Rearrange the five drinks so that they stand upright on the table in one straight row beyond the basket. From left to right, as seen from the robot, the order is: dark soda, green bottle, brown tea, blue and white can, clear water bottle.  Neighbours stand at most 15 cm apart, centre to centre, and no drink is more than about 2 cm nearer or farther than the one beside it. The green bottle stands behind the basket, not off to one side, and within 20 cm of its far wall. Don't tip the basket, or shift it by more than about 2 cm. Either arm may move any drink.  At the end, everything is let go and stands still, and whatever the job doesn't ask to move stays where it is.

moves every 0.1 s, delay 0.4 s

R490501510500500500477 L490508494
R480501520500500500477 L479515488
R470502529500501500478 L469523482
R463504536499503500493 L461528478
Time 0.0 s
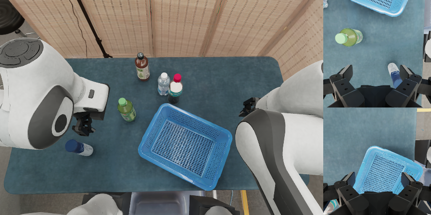C569 R565638285500600500494500400085e556554167 L445639296500600500490500401085e432554178

R459506540498505501500 L458529474
R459507542498506502500 L458529473
R459508542497506502500 L459529472503502500500
R468507534498505502500 L469522477503502500500
R467506534498505502500 L469522477503502500500
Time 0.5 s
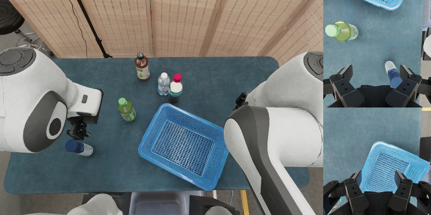C569 R558637291501600502494502400062e556552171 L438644293500600498491498400085e432555176

R466505534498506502500 L468523478503502501500
R462505537498507502500 L464526476503502501500
R467505531498506503500 L470522479503502500500
R465506533498506503500 L474520481502502500500
R464506534499506503500 L478518483503502501500
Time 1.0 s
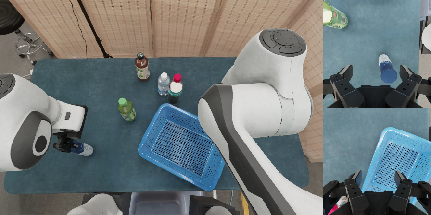C569 R546638303502600501488502401062e556548185 L426653285501600498491498400085e433558171

R461506537499506502500 L478517484503502501500
R467506531499505502500 L482514486502502501500
R466506532498505502500 L488510489
R466506535498506501500 L493506493502502501500
R464506538499506501500 L496503495503502501500
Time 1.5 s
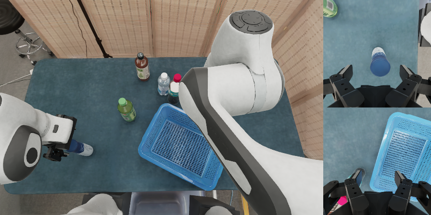C569 R535639313501600501481501402062e555546198 L416660279500600498491498400085e435560168

R470506532499505500500 L497502496503502501500e498509488
R471506533499505499500 L497502495502502501500
R471506535499505498500 L498503495
R467505538499506498500 L500502496
R473504531498504498500 L501501497
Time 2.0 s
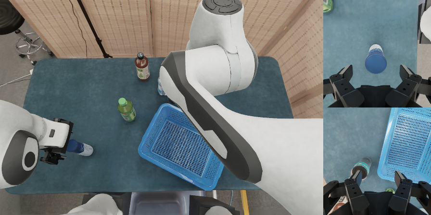C569 R523639324498600501475501403062e554547210 L413663277500600498492498400085e436560167

R472508532498504498500
R473511533498505498500
R479511528498505498500
R481517528498504498500
R483522529498504497500
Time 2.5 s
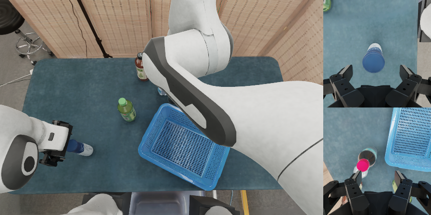C569 R511640334498600502469501405062e552549223 L412664276500600500490500400085e436562165

R487531530498504497500
R489538531498504498500 Le493499502
R492539529498504498500 Le492499502
R496538527499503498500
R498533524 L502500502
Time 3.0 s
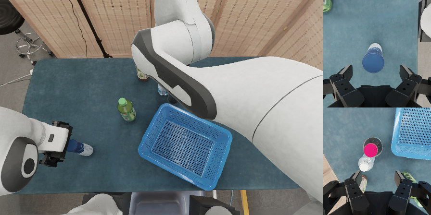C569 R504644344498600501464501407062e551554235 L412663276499600501490500401085e436563164

R499528521
R500522517
R500518514
R500515512
R500513511
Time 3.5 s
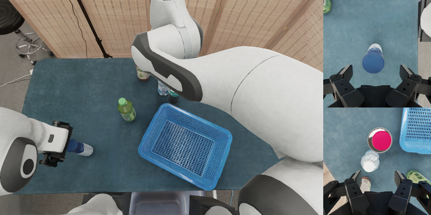C569 R501657351498600499461498408062e549560246 L412664276500600501488501401085e435563164

R500513511
R501513511
R501513511
R501512510 Le495500501
R500509509 Le495500500
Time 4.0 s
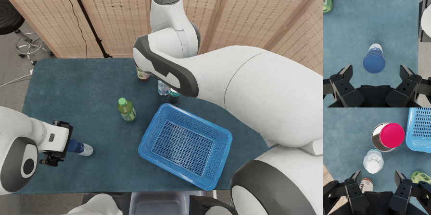C569 R501662354498600498460498408062e549563250 L412663276500600501490501401085e434563164

R500507507
R500505506
R501505506
R501505506
R501504505
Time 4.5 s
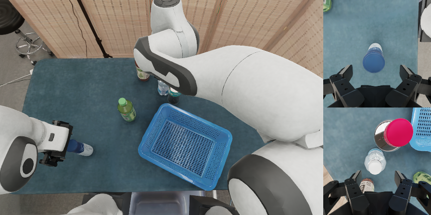C569 R501665355498600498460498408062e549565252 L412663276499600500490500401085e434563164

R500504504
R500502502
hold
hold
hold
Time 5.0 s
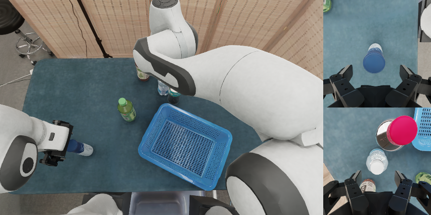C569 R501666356500600499460499408062e548565253 L412664276500600500490499401085e433562164

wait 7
R502503498
R504507497
R505511497
R505515496
R504518497
R502518498
R501518499
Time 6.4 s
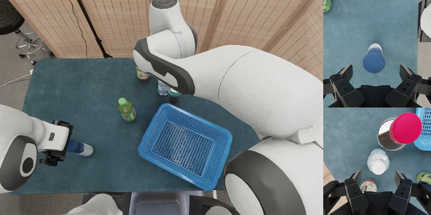C569 R501666357500600499460500408062e548566253 L412664276500600500490499401085e433562164

R500516500
R500515500
R500514500
R501514500
R501512500
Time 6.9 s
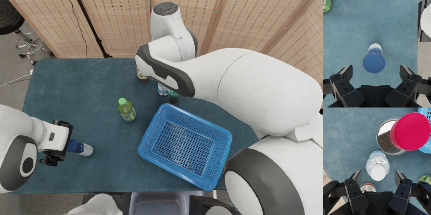C569 R502671356500600499460500408062e548567254 L412664276500600500490499401085e433562164

R501509500
R500506500
R500505500
R500504500
R500504500
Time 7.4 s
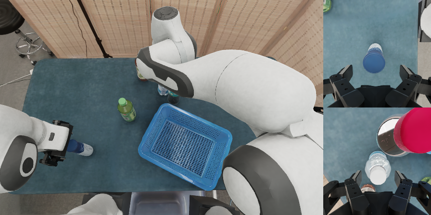C569 R502675356500600499460499408062e548568255 L412664276500600500490499401085e433562164

R500503499
hold
hold
hold
hold
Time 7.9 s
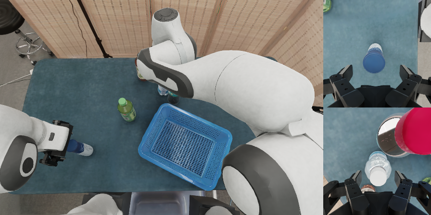C569 R502676356500600499460500408062e548568255 L412664276500600500490499401085e433562164

hold
R500499500500500500460
R500499500500500500460
R500499500500500500460
R500499500500500500460
R500499500500500500470
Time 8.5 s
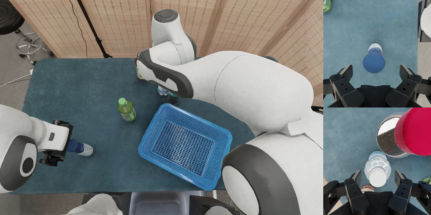C569 R502676356500600499460500408061e548568255 L412664276500600500490499401085e433562164

R500499500500500500472
R500499500500500500472
R500499500500500500472
hold
hold
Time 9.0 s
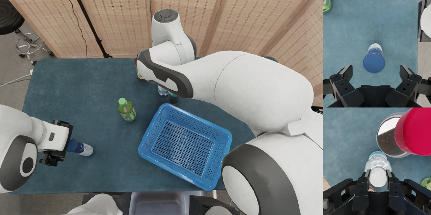C569 R502676356500600500460500408028e548568255 L412664276500600500490499401085e433562164

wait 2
R500489500 L501506501
R500478501 L501512503
R501469504 L501517503
R503462507 L501522503
R508459513 L501526503
R513459518 L500529503
R520466521 L498529503
R526473521 L498527503e455492521
R534481518499498502490 L501521503e455495517
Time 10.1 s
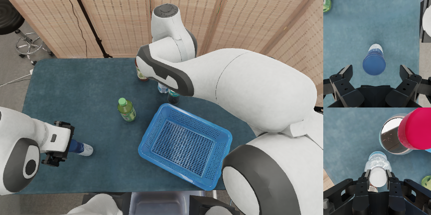C569 R503672358500600500460500409028e548568255 L413666276500600501490501401085e432562164

R541488515498498502490 L507516504498500498500
R545493508498498503490 L508510505
R547495501497498503490 L502506504
R546495495498498503490 L499505503
R544495488498498504490 L499505503
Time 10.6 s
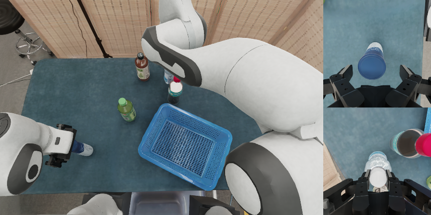C569 R511662366502600502458503409028e550568255 L411673276499600501491501400085e425562166

R542494482498498504490 L499505503
R542491478499498504490 L499505503e493495510
R531489479500498505490 L499504502e492496508
R531488477500498505490 L500501502
R532488475500498505490 L499498503
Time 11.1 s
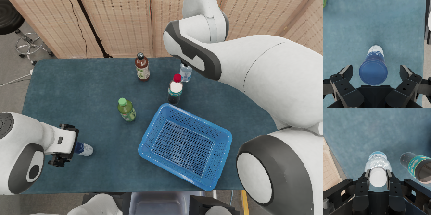C569 R530664369504600500459502409028e555567256 L413674276500600501490501400085e421562167

R536489474500498505490 L498497502
R530490477501499505490 L498497501
R532490476501499505490
R533490476501499505490
R536490475501499505490 Le493505495
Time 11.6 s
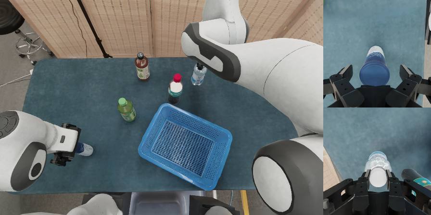C569 R546664364504600499459501409028e560564252 L413675277500600500490500400085e419561170

R529490478501499504490 Le492506495
R530490478501499504490 L501499498
R531490479501498505490 L502498499
R535491478502498505490 L502498500
R529491481502499505490 L501498500
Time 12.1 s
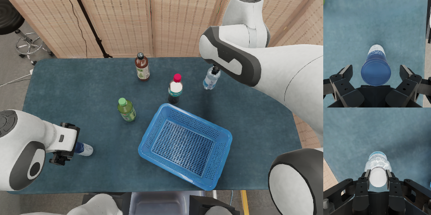C569 R561664359504600499459500409028e563560247 L412675277499600500490500400085e419561170

R531492481502499505490 L501498500
R532492481502499505490 L501498500e493507492
R535493480502499505490 L501498500e492508492
R528492483502499504490 L502498500
R529495482502499504490 L502498500
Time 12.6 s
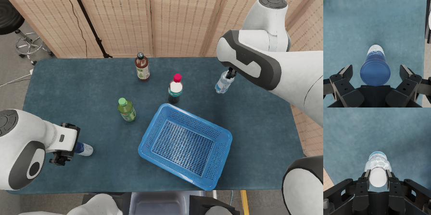C569 R575664353504600498459500409028e566558243 L412675277499600499490499400085e417561170

R527498483502498504490
R522499485503498504490
R518503486503499505490
R513505488503499505490 L500502499
R506503491502499505490 L500502499e494503499
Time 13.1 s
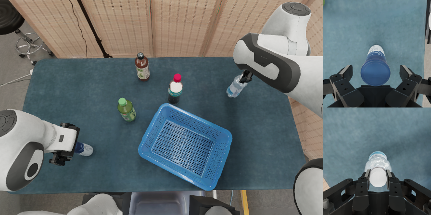C569 R590666349504600498459499409028e569557241 L412674277500600500490500400085e415563168

R501505494502499504490 L500502499e493504498
R497506497502499504490 L502502499
R496507499503499504490 L502500500
R496508500502499504490
R497508501502499504490
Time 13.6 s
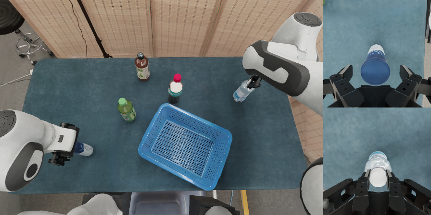C569 R598670345503600498459499409028e571557240 L412675277499600500490500400085e414563168

R498508502502499504490
R498508503502499504490 Le493505497
R499508503502499504490 Le492505497
R499505503502499504490
R499502503502499504490
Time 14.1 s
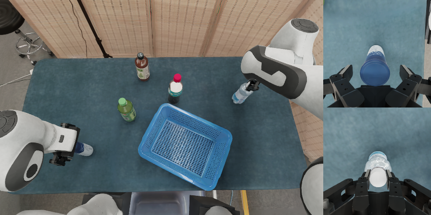C569 R598673343503600498460500409028e571557241 L413675277500600500490500400085e413564168

R499500503502499504490
R498500503502499504490
R498500502501499503490
R499500502
hold
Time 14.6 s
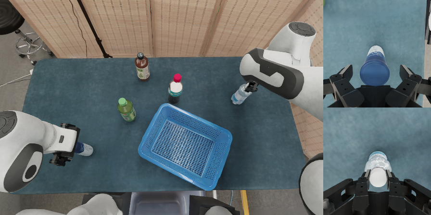C569 R598676344503600498460500409028e572558242 L413675277500600500490500400085e411565167

R498500501
R498499501
R498500501
R498500501
R498500501
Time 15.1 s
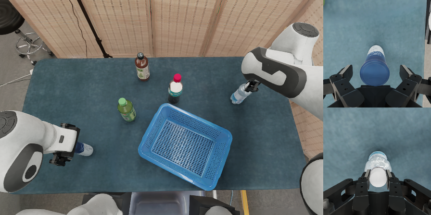C569 R598676344500600500460500408028e572558242 L413675277500600500490500400085e411565167

hold
hold
hold
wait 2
R501499500500501500514 L500501500500501500460
R501499500500501500508 L500501500500501500460
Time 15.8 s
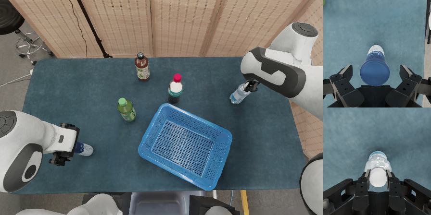C569 R597676344500600500461500408028e572558242 L412675277500600500490500400085e411565167

R501499500500500500508 L500501500500500500460
L501500500500500499460
L501500500500500499460
R499502497 L501500500500500500460
R499503497 L501500500500501500460
R499503497 L501500500500501500460
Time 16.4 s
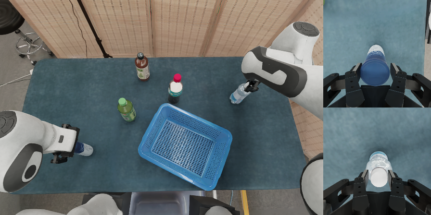C569 R598675345500600500461500408036e572558242 L412675277499600500490500400048e411565167

R499502497 L501500500500500500460
R499502498
R499502498
hold
hold
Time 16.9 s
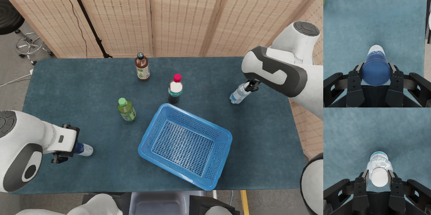C569 R598675345500600500461500408036e572558242 L412675277500600500490500400043e411565167

R500492500500500500526 L500492500
R500483500500500500526 L500484500
R501476498500500500525 L502477501
R502469496501500500513 L505469503
R504464488 L513464507
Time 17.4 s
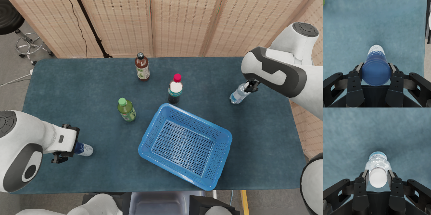C569 R598676344500600500461500408036e572558242 L412675277500600500490500400043e411565166

R507461480 L520462509502500498490
R511461469501500500523 L531464513502500498490e482512496
R513464459501500500523 L539467515e480506505
R514467453501500500522 L543469516
R514471448501500500509 L546472517
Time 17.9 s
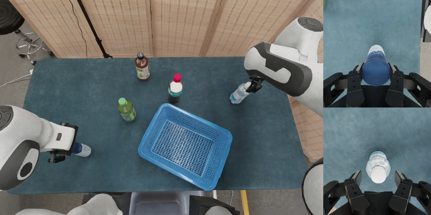C569 R598671344500600499460499408062e571557239 L413669277498600498490498401043e410567165

R514473446 L545474517
R514475446 L544476518
R510479456 L533482515
R510480456 L532483516
R510480455 L534482518498498500490
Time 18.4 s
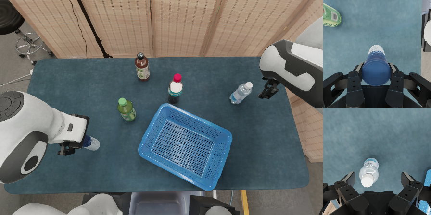C569 R604660333499600499461499408085e569552229 L427659282499600500488500401043e404567168

R512480451 L539480520498498500490
R510482458 L533483518
R511481456 L535483520498498501490
R511481455 L537483521498498501490
R512480451 L542482522498497501490
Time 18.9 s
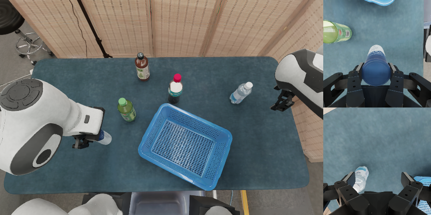C569 R610655318499600499461498408085e566548217 L440653287501600502488502401043e401564175

R510482459 L535485520
R510481457 L537486521
R511481455 L539486522
R513480451 L544485523
R512483457 L538487520
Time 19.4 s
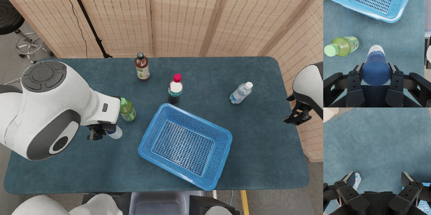C569 R615651305498600499460498408085e563546206 L453647292500600501488501401043e403558184

R512483457501499497500 L540489521
R512484457500499497500 L543490522
R514484455500499496500 L547490524
R512486461500499496500 L540492522
R508489471500499496500 L542493523
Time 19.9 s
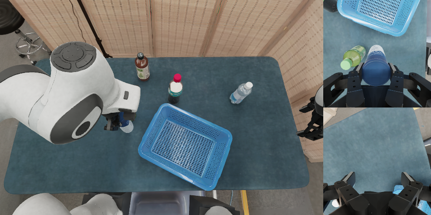C569 R620646292497600500460499408085e559546197 L465642297499600501488501401043e408553194

R504492481500499496500 L544494524
R502495487499499496500 L549494525
R502496489499499496500 L542495521
R503496489499499496500 L544496522
R503496490499499496500 L545497523
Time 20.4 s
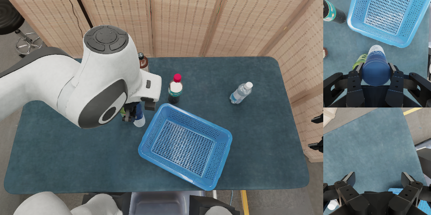C569 R624642282497600501459499409085e555547190 L478639303499600500488500401043e416549204

R502496491 L549497525
R500496494 L542497522
R499497496 L544499523
R499499499 L546500523
L550500524
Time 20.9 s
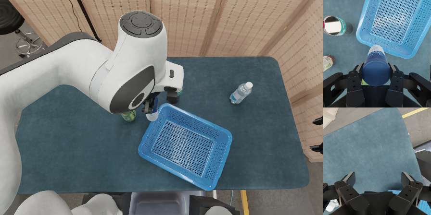C569 R624642280499600499461499408085e555547188 L492638309499600500488500401043e425547213

R499501502 L543500521
R500501503 L544501522
R500501503 L546502522
R501501502 L549502523
R502501501 L541502519
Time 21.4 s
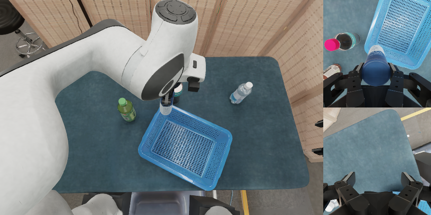C569 R624641278500600500461500408085e553548185 L506637315499600501488500401043e436547221

R502501501 L543505520
R502501501 L544507520
R502501502 L548507521
R502501502 L541506518
R502501502 L542509519
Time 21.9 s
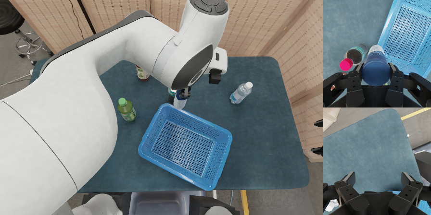C569 R624641279500600500460500408085e553548185 L520638321499600501488501401043e447549229

R502501502 L543512519
R502501502 L546514521
R502501502 L539512518
R502501502 L540516518
R502501502 L541518518
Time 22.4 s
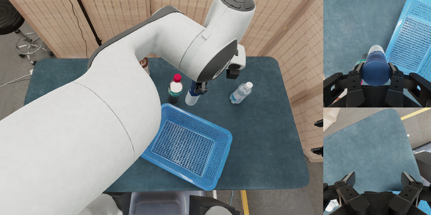C569 R624641279500600500460500408085e553548185 L534641327498600501488501401043e458553236

R502500502 L545521519
R501500501 L538517516
R501499501 L539519517
L540521517
L543523518498498498490
